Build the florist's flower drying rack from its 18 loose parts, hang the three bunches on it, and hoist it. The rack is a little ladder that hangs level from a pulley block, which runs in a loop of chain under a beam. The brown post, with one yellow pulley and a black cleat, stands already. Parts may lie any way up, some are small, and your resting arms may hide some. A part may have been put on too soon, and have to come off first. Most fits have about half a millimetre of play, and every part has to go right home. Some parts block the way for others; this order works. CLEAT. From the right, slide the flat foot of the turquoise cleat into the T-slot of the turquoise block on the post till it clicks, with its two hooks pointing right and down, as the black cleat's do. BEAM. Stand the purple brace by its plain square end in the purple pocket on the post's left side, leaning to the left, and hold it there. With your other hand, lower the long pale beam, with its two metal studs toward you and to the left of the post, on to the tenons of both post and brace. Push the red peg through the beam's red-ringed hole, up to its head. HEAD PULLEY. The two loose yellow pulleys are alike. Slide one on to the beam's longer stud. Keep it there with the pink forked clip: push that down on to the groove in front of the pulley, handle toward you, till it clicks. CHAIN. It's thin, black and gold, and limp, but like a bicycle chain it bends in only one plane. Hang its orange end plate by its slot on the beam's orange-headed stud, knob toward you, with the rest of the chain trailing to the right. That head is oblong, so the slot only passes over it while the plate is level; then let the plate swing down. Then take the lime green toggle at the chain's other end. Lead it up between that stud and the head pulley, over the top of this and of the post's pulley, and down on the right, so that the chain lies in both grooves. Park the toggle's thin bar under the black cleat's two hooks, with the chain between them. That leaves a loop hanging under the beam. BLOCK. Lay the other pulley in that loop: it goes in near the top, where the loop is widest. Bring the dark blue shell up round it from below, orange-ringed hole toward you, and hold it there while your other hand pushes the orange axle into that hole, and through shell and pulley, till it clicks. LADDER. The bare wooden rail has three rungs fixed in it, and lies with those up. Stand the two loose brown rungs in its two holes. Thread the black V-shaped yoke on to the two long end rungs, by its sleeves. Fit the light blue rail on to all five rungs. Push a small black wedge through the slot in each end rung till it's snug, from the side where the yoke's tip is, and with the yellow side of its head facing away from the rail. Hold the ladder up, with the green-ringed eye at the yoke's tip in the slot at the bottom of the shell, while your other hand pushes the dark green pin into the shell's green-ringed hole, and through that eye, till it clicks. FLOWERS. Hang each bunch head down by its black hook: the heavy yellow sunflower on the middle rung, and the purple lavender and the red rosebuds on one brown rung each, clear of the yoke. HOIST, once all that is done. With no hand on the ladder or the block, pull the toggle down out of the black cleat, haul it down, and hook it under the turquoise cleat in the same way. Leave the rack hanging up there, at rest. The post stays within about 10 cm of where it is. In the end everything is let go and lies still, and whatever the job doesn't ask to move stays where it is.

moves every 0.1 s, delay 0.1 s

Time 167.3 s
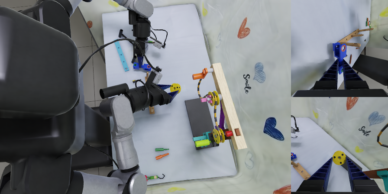C576 R534684308581539544558459430045e485664217 L496730352502570428482430431016e450635395

R512462487524511482490
R509463485524510482490e475516495
R508462483523511482490e476515501
R506461482523511482490
R505459481523511481490
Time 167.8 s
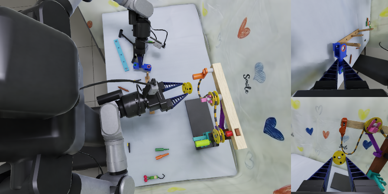C576 R540661299594488531529483406045e475671214 L496730352502570428482430431016e450635395

R502474487516507488490
R501486493508504493490
R501490495505503496490
R501494497503502498490
R501496498
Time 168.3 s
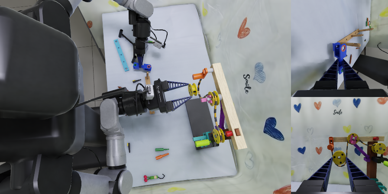C576 R541650294593466517518499402045e473672218 L496730352502570428482430431016e450635395

R501498500
hold
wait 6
R506500501
R513501502
R516501503
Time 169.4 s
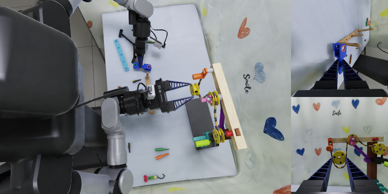C576 R543649294593466516517500401045e474672219 L496730352502570428482430431016e450635395

R516501503500500499490
R513504502
R510507502
R506510502
R502510501
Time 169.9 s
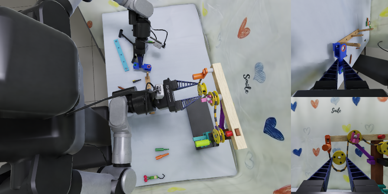C576 R550651295592465515517501401045e476671220 L496730352502570428482430431016e450635395

R499509501e503498499
R499506501e504497499
R500505500
R500506500
R500507500
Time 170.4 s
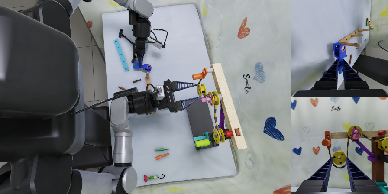C576 R550654295592465516517501401045e477670220 L496730352502570428482430431016e450635395

R500507500
R499507500
R499505500
R499503500
R499502500
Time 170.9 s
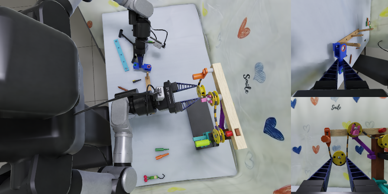C576 R551657295592464516517500401045e477670220 L496730352502570428482430431016e450635395

R499502501
hold
Re504498499
Re504498498
R501502500
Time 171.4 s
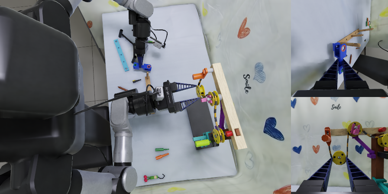C576 R550657295592465516517501401045e477670220 L496730352502570428482430431016e450635395

R501504499
R500505500
R500504500
R500504500
R500505501
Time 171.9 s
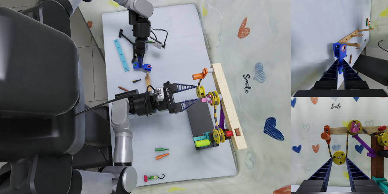C576 R551659295592465516517500401045e477670220 L496730352502570428482430431016e450635395

R499506501
R499504501
R500504501e505497500
R500505501e505497500
R500505500
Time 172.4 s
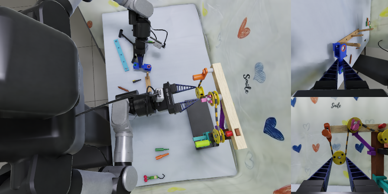C576 R550661295592465516517501401045e477670221 L496730352502570428482430431016e450635395

R500504499
R500502500
hold
hold
hold
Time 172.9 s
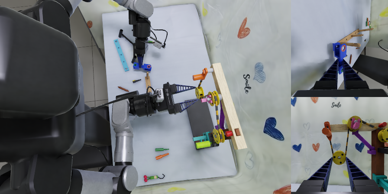C576 R551662295592464516517500401045e478670221 L496730352502570428482430431016e450635395

hold
hold
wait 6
R500501500499500500514
R500501500499500500512
R500499499500500499508
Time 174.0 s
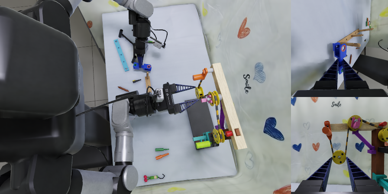C576 R550662295592465516517500401052e478670221 L496730352502570428482430431016e450635395

hold
hold
hold
L509491501499502494490
L519482503498505489490
R496500499 L530473502497506483490
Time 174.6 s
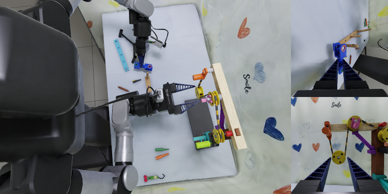C576 R550662295592464516517500401056e478670221 L498728352504569427476430433016e450634395

R492500499 L538467499496505478490
R483503498500499501500 L540467491495503477490
R477506496500500502500 L538471484495501478490
R485515493499502513500 L535474476496499478490
R494521491498503524500 L534475471497497478490
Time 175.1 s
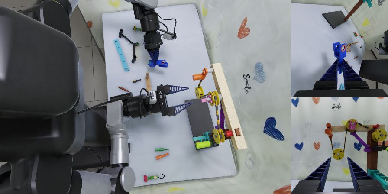C576 R544665293594469516516499401056e475671219 L518712347525557422445442440016e449633396

R500520487499504529500 L530477466497495479490
R502522486499506532500 L528479463497493479490
R502522486502506532500 L525481458498493480490
R500522486504506532500 L524481457498492480490
R498525483505507532500 L523480456498492479490
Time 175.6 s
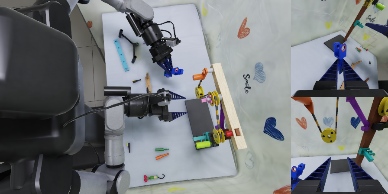C576 R544679286596526507507502400056e470674220 L536701328554538425434465434016e443639395

R496526482508507532500e495503517 L521482457498491480490
R492531478511507531500e491504506 L521481457498491479490
R488535474514507529500 L521480457498491479490
R483537471516505521495 L521479459497490479490
R480537468517504514495 L522477460496490478490
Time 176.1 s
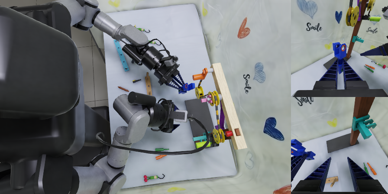C576 R538697276568573509492520402055e465675221 L548691305576509435436490424016e437662380

R476536465514500506500e454502440 L516486475497493485490
R475533463511497499500e443492432 L509494489498495492490
R472533462505492493500 L506498497500497496490
R473531460501491488500 L502498496499499498490e500503492
R473530458495489485500 L502499499
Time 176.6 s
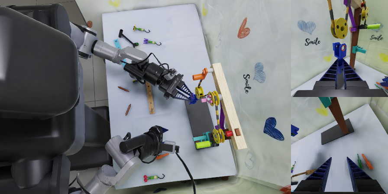C576 R527714258566569528500538407052e438672193 L553685294581491442442499418016e434677358

R474531456490487483500
R475532456485486482495
R477531454480487482495
R484523467485492488500
R490514480491497494500
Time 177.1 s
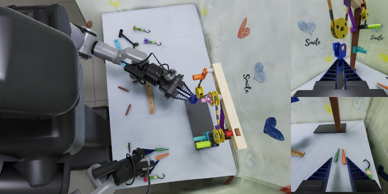C576 R515728237579552532532509406047e412658182 L554685294581490443442500418016e434677357

R497505490495498496500
R498504494498499498500
R500501497
hold
hold
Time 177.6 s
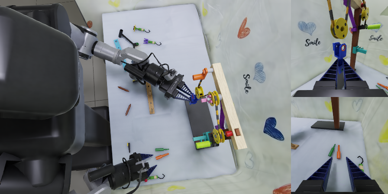C576 R513731232581550530535501406047e407657185 L554684294581490443442500418016e434677357

hold
hold
hold
hold
hold
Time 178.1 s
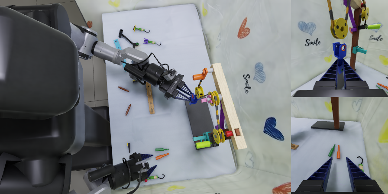C576 R514731232581550530535501406047e407657185 L554684294581490443442500418016e434677357

hold
hold
hold
hold
hold
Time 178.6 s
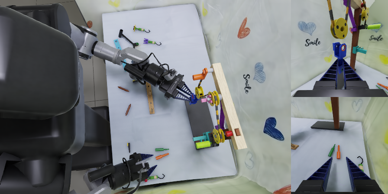C576 R514731232581550530535501406047e407657185 L554684294581490443442500418016e434677357

hold
hold
hold
hold
hold
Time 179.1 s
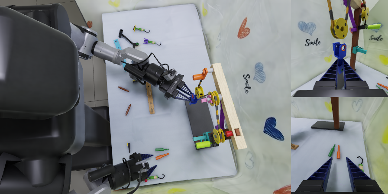C576 R514731232581550530535501406047e407657185 L554684294581490443442500418016e434677357

hold
hold
hold
hold
hold
hold
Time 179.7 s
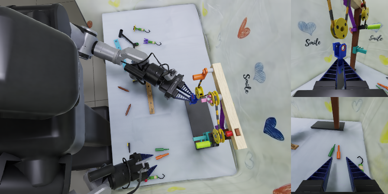C576 R514731232581550530535501406047e407657185 L554684294581490443442500418016e434677357

hold
hold
hold
hold
hold
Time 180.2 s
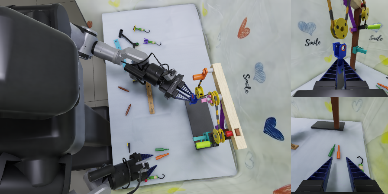C576 R514731232581550530535501406047e407657185 L554684294581490443442500418016e434677357

hold
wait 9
R505507503500500500485
R508512505499500500485
R508512506499500500492
R506510504
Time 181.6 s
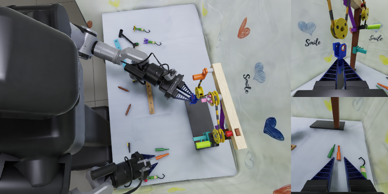C576 R516734233581550530535500406033e409660187 L554684294581490443442500418016e434677357

R505509503
R504507503
R503505503
R503504502
R502504502
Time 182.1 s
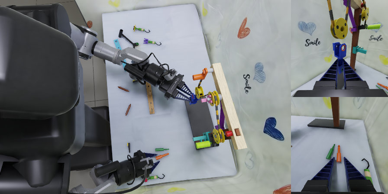C576 R518737235581550530534500406032e412663189 L554684294581490443442500418016e434677357

R502505502
R503505502
R503504501
R501502501
hold
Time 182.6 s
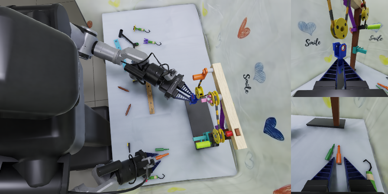C576 R519739235581550530534500406032e413664190 L554684294581490443442500418016e434677357

R500501501500500500473
R500501501500500500473
R500501500500500500487
R500500500500500500492
R500500500500500500492
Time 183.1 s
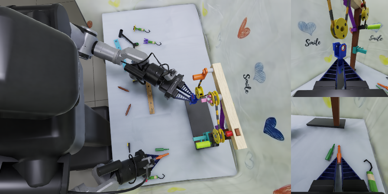C576 R519739235581550530534500406014e413664190 L554684294581490443442500418016e434677357

R500500500500500500492
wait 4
R500492500
R500483500
R501471509505502502490
R503464517509505504490
R506458528515506505490
R508456535520507506490
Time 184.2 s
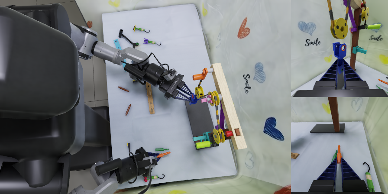C576 R520727239581551530528510405014e414662185 L554684294581490443442500418016e434677357

R508455537522507505490
R508455536524507504490
R509456536526506504490
R510456535526506503490
R510456534528505502490e501512517
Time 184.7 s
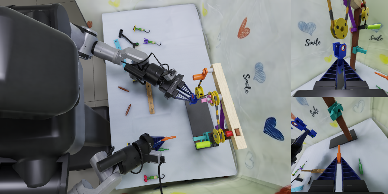C576 R524705258580544540513553416014e418664187 L554684294581490443442500418016e434677357

R509456535530504502490
R510456533530503503490
R510456534531501503490
R511456533531500502490
R511459533531499503490
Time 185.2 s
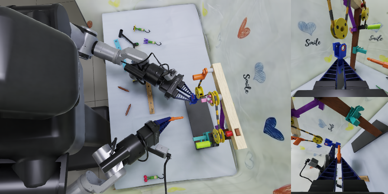C576 R529683276581521555505590458014e421670195 L554684294581490443442500418016e434677357

R510459534530498504490
R511458533530497504490
R508470523521497503490
R505484513511498502490
R502491507506499501490
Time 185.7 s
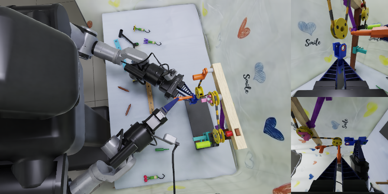C576 R534664291578498563499600504014e429676202 L554684294581490443442500418016e434677357

R501494505504499501490
R501497502
hold
hold
hold
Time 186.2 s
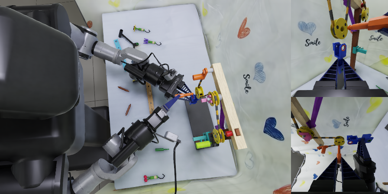C576 R534662292577496564498600509014e431676203 L554684294581490443442500418016e434677357

hold
hold
hold
hold
hold
hold
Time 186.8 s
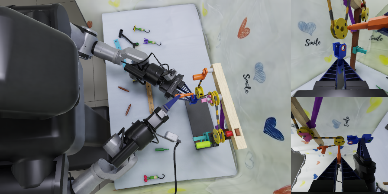C576 R535662292577496564498600509014e431676203 L554684294581490443442500418016e434677357

hold
hold
hold
hold
hold
